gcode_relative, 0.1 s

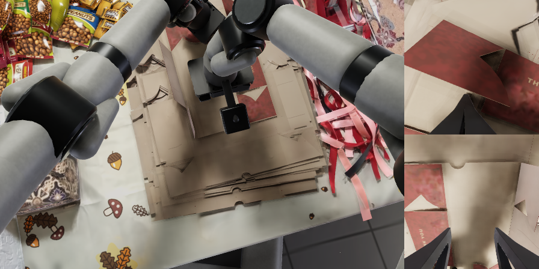R 408 -30 92, -3 7 -100, -34 94 8, 45. L 574 -6 24, 18 -34 -92, -71 -69 12, 0. Camera 172 -85 760, 21 12 -97, 9 -99 -10

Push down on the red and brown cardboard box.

T1 G91 G1 X6.2 Y-2.8 Z-4.5 A-2.2 B-0.8 C0.2 S44.6
